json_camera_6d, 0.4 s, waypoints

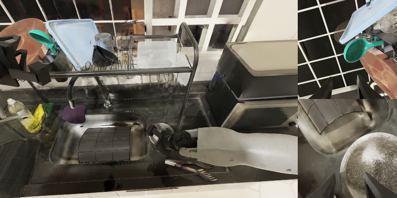R 44 206 698, -40 26 88, 50 -75 44, 39. L -317 -131 357, -1 -71 70, -25 68 69, 34. Base. Head 0 49. Camera 786, 0 -66 -75
{"right": {"position": [0.044, 0.206, 0.698], "rotation": [-0.769, -0.615, -0.172, 0.497, -0.746, 0.444], "gripper": 0.039}, "left": {"position": [-0.317, -0.131, 0.357], "rotation": [0.969, 0.167, 0.179, -0.245, 0.683, 0.688], "gripper": 0.034}, "base": [0.000, 0.000, 0.000], "head": [0.000, 0.852]}

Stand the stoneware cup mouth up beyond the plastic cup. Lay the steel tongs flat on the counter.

{"right": {"position": [0.027, 0.219, 0.737], "rotation": [-0.769, -0.616, -0.172, 0.496, -0.744, 0.447], "gripper": 0.040}, "left": {"position": [-0.317, -0.131, 0.357], "rotation": [0.970, 0.167, 0.179, -0.245, 0.684, 0.688], "gripper": 0.035}, "base": [0.000, 0.000, 0.000], "head": [0.000, 0.851]}
